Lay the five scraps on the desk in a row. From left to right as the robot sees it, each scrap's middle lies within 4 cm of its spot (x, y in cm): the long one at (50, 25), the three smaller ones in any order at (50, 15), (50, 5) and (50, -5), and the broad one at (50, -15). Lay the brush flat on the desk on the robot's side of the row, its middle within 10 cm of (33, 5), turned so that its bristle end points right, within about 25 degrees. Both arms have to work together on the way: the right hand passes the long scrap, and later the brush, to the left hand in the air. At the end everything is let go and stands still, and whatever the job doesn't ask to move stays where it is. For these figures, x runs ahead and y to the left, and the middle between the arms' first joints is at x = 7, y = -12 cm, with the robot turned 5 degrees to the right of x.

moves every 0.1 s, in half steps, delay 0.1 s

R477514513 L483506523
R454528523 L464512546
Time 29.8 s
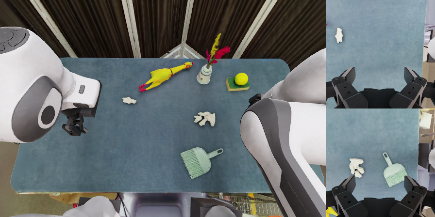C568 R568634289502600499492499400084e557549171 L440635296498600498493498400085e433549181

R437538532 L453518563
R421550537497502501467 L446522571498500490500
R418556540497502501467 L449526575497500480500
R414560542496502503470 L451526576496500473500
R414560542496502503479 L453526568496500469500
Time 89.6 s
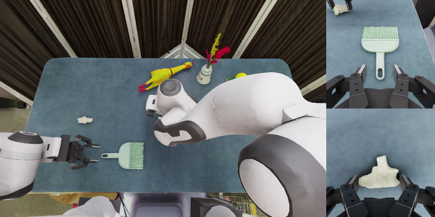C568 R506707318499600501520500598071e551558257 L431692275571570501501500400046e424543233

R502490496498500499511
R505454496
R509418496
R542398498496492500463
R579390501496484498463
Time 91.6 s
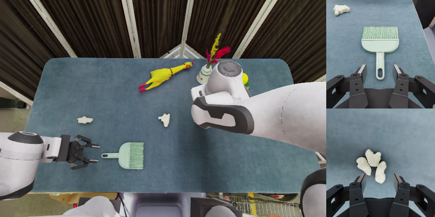C568 R551691325501600500482500598048e565549242 L431692275571570501501500400046e423543233

R530520507500494504500
R526520507500494504500
R523520508500494504500
R523518508500494504500
R522518510500494504500
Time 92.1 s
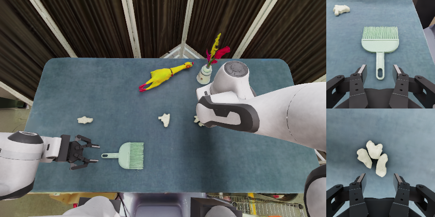C568 R556692326501600500480500598048e566549243 L431692275571570501501500400046e423543233

R518518509500494504500
R513518509
R509516509
R506516510
R504516509
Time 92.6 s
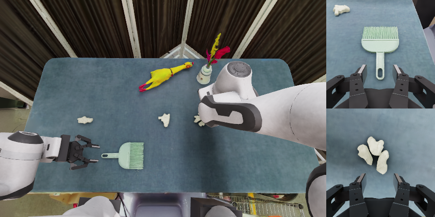C568 R558692326501600500478500598048e567549243 L431692275571570501501500400046e423543233

R504514509
R503512506
R502506505
hold
hold
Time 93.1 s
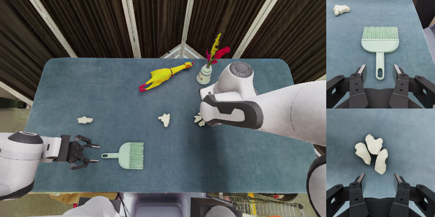C568 R559695327499600500477500597048e569551245 L431692275571570501501500400046e423543233

R498496499
R497496496
R497496496
R497496496
R497496496
R497496496
R499496497
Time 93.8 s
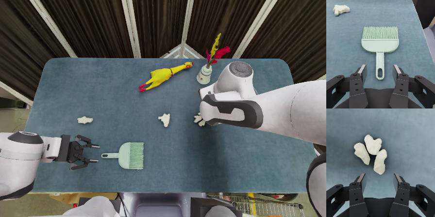C568 R558695327499600500477500597048e569551246 L431692275571570501501500400046e423543233

R500496496
R502496496
R502498496
R502498496
R502498496
R502498496
R500498496
R500500496
R500500496
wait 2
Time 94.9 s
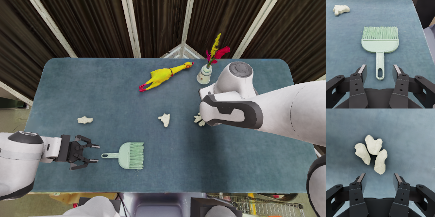C568 R558694327499600500477500597048e569551245 L431692275571570501501500400046e423543233

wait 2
R498518499500496500500
R496534498500492500500
R496546498500490500500
R496552503500490500500
R494552506501492503500
R493548510501492503500
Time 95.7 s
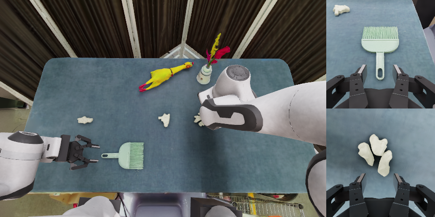C568 R559697325501600499473501596048e569551246 L431692275571570501501500400046e423543233

R492542511501494503500
R493538512501494503500
R494536515503494504500
R493536517504494502500
R495532518
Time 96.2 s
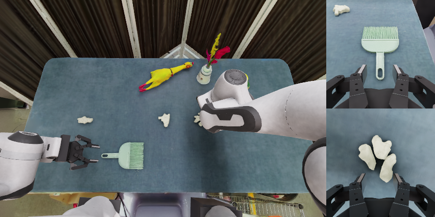C568 R558702324500600499469501595048e571554250 L431692275571570501501500400046e423543233

R496528516
R495522518
R495520518
R495518518
R495518518
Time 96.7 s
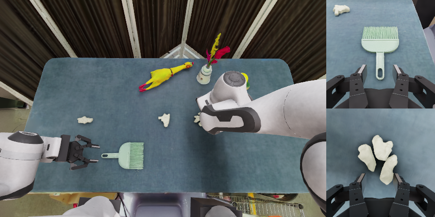C568 R558704324500600499468501595048e571554251 L431692275571570501501500400046e423543233

R496516516
R498512512
R499508506
R501502503
hold
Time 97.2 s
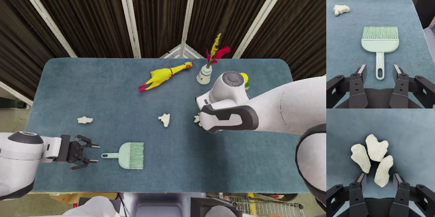C568 R557706326499600500468500595048e572556254 L431692275571570501501500400046e423543233

R500496500
R501496498
R501496498
R501496498
R501496498
R501496498
R501496498
R501496498
R501496498
R501496498
R501496498
R499496497
R500498496
R500498496
R500500496
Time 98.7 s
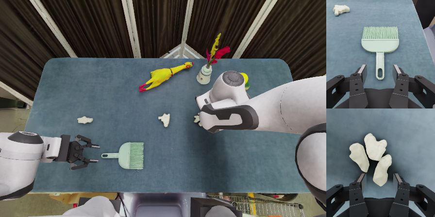C568 R558706326500600500467500595048e572557254 L431692275571570501501500400046e423543233

R498500495
R498500495497500501460
R500500496498500499460
R499500497500500500460
R499498497500500500464
R501498498500500500473
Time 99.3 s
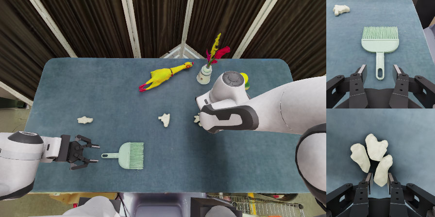C568 R558706326500600500467500595021e572556254 L431692275571570501501500400046e423543233

R498502499499500502483
R498502499499500502485
R499502502499500502485
R499502502499500502485
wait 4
R502462501 L475472509
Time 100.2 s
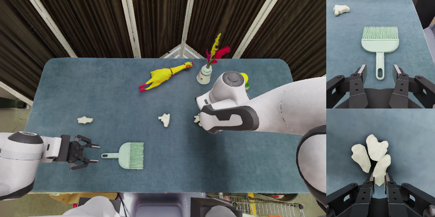C568 R557706326500600500467500595015e572556253 L431692275571570501501500400046e423543232

R500420500 L452444518
R493394501 L428438529
R488382498500500496490 L417436537
R480384494 L411444539
R485416490 L434462522495498497500
